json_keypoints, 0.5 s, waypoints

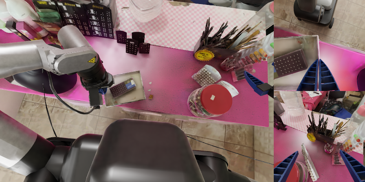R 342 -417 247, 75 30 -59, 37 -93 -1, 102. L 256 150 81, -24 -6 -97, -27 96 1, 3. Camera 134 -11 718, 21 2 -98, 8 -100 0
{"right": {"points": [251.9, -452.9, 317.9, 319.1, -359.9, 247.4, 364.3, -473.4, 246.6]}, "left": {"points": [285.3, 156.8, 197.2, 252.8, 160.8, 81.2, 259.0, 138.9, 80.9]}}

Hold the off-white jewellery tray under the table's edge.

{"left": {"points": [282.9, 126.7, 192.5, 249.2, 139.0, 77.5, 247.9, 119.1, 77.5]}}
